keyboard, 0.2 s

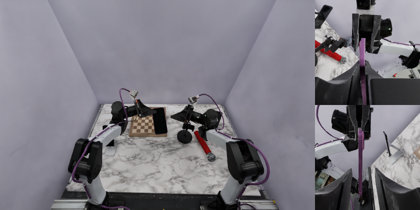R 86 575 475, -94 -19 27, 2 79 61, 38. L -24 554 494, 95 -14 28, 4 -83 -56, 8. Camera 884, 0 71 70, 100 1 0

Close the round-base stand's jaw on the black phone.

R> d8 f12 s6 i4 e13 L> f2 w1 x8
